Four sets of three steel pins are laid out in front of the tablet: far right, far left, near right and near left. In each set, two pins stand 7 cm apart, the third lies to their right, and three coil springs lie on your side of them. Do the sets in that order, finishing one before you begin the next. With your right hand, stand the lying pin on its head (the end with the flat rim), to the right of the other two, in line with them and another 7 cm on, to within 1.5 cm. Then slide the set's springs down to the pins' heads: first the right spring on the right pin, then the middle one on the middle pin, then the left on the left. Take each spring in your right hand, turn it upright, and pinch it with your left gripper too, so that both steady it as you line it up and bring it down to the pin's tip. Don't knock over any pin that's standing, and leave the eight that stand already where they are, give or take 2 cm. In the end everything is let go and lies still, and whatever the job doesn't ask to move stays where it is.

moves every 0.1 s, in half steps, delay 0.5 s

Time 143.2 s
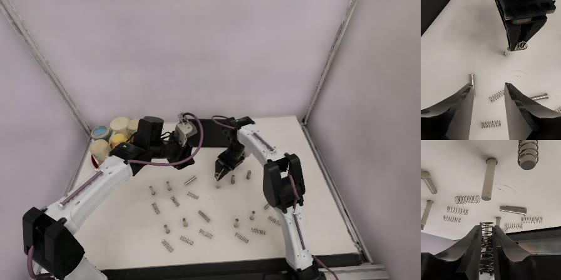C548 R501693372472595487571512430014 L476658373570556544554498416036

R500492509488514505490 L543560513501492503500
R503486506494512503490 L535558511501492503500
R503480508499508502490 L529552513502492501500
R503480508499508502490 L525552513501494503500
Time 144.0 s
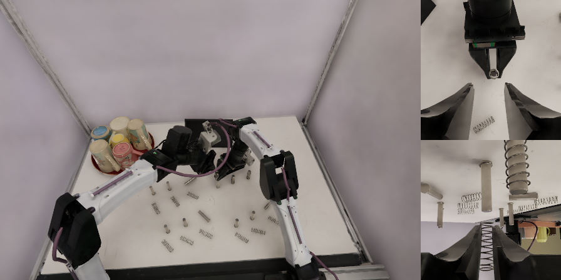C548 R500697374461587470557497418014 L494668374571556543553499415036

R502496501 L510544507501494503500
L511546506498494504500
L509544505498494504500
L504538505498496504500
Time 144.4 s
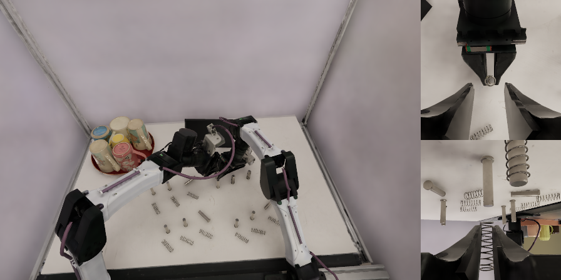C548 R500695374460587470555497417014 L497672375571555544553499415036

L501532503
L501526503
L499526502
L499526502
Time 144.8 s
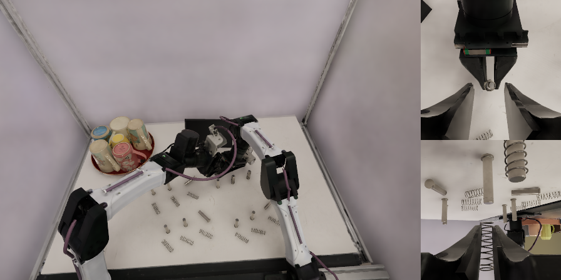C548 R500694375460587470554496416014 L499674376571555544554499416036

L500526500
L500522500
L500512500
hold
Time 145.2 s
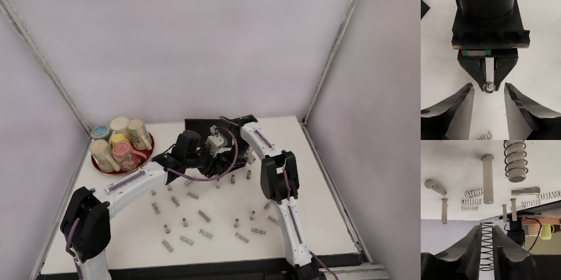C548 R500694375460587470554496416014 L499675376571555544554499416036

L500496500
L500496500
hold
hold
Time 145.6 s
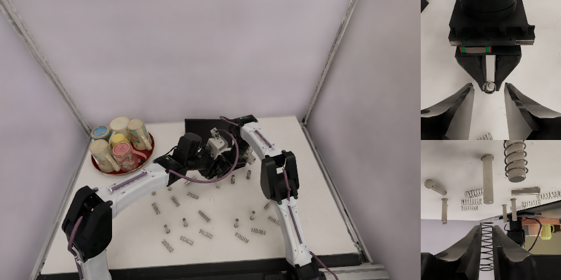C548 R500694375460587470554496416014 L499678376569556545555499416036

hold
hold
hold
hold
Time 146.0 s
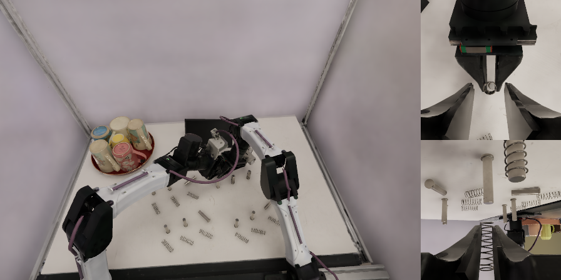C548 R500694375460587470554496416014 L499679376569556545555499417036

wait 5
R501502498 L501508498501500498500
R504504497498500499490 L504518497504500497500
R504506497 L504522497
R504504497 L505518498505500496500
R504504497 L507504504507500495500
R504504497 L506500505507500495500
R502504496 L504496505505500496494
R502504496 L504494505504500497494
R502504496 L504494502504500497491
R502504496 L504494502503500499495
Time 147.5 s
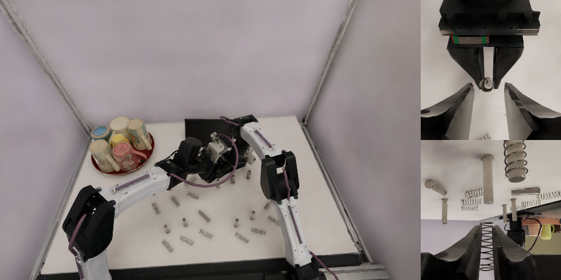C548 R501694375460587470554496416014 L499683375569557545555499416036

R502504496 L504494502503500499491
R502504496 L502494501503500499494
L502494501503500499488
L501496503503498499491
